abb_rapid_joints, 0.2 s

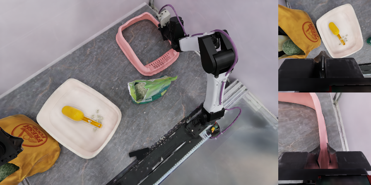R joints -19 127 71 28 -3 -17, 536 -484 27, 85 -23 -47, -14 -96 23, 13. L joints -1 96 121 -79 2 7, 362 296 330, 58 -5 -81, -13 -99 -3, 0. Camera 147 -2 801, 21 -16 -96, -62 -78 0
T_ROB_R: MoveAbsJ [-19.0,126.7,71.1,27.9,-2.6,-16.7], vmax, fine, tool0;
T_ROB_R: g_MoveTo 13.2;
T_ROB_L: MoveAbsJ [-1.1,96.0,121.2,-79.0,2.2,6.6], vmax, fine, tool0;
T_ROB_L: g_MoveTo 0.0;

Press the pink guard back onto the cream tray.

T_ROB_R: MoveAbsJ [-18.9,123.3,72.9,22.6,-2.8,-16.1], vmax, fine, tool0;
T_ROB_R: g_MoveTo 0.0;
